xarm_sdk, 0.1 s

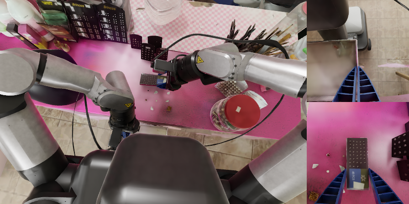R 376 -20 49, 3 55 -84, 100 -3 1, 47. L 132 112 -10, -49 3 -87, 7 100 0, 3. Camera 134 -11 718, 21 2 -98, 8 -100 0
right.set_servo_cartesian([376.0, -20.4, 48.9, 179.0, -33.3, 88.9])
right.set_gripper_position(390)
left.set_servo_cartesian([131.6, 111.9, -10.2, -179.9, -29.7, 175.9])
left.set_gripper_position(23)

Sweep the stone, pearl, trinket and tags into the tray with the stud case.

right.set_servo_cartesian([376.0, -20.5, 48.4, 179.0, -33.3, 88.9])
right.set_gripper_position(302)
left.set_servo_cartesian([132.7, 110.4, -18.1, -179.9, -29.2, 176.0])
left.set_gripper_position(0)
